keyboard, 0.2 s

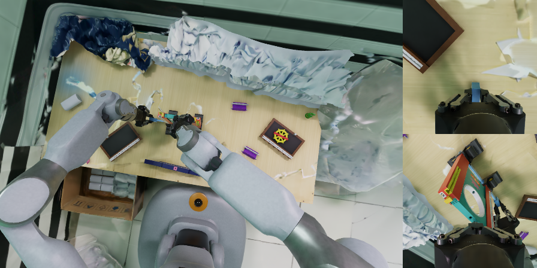R -104 749 111, -33 84 43, -71 8 -70, 0. L -243 965 130, 25 97 -2, 14 -1 99, 16. Camera 987, -1 100 6, 100 1 0

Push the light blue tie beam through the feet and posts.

R> f1 L> d11 s2 x3
